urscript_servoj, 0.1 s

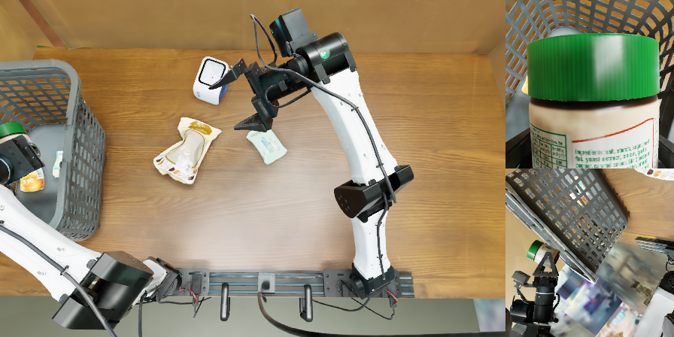R joints 28 128 148 -87 -58 70, 344 94 343, -19 85 -49, -60 -50 -63, 91. L joints 57 83 94 -66 19 21, 240 514 319, 56 26 -78, 50 -86 7, 67. Camera 11 48 914, 33 -1 -94, 1 -100 1
servoj([0.4848, 2.2355, 2.5881, -1.5268, -1.0047, 1.2182]) # right
rq_move(16) # right
servoj([0.9917, 1.4503, 1.6378, -1.1590, 0.3334, 0.3590]) # left
rq_move(80) # left

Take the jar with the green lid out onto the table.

rq_move(14) # right
servoj([0.9028, 1.3144, 1.5586, -1.1264, 0.5489, 0.6257]) # left
rq_move(96) # left
